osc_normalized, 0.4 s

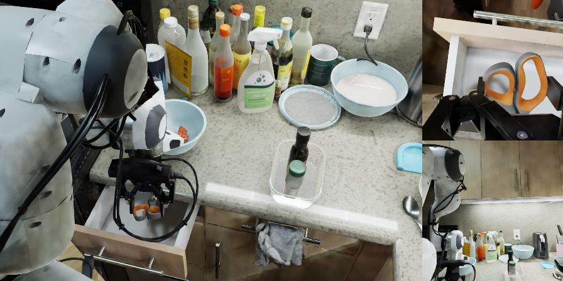R 311 191 -5, -31 -24 -92, -61 79 0, 71. Camera -2 -335 899, 49 47 -74, 70 -72 0

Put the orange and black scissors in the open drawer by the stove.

[0.053, 0.035, -0.224, 0.237, -0.363, -0.116, 0.30]
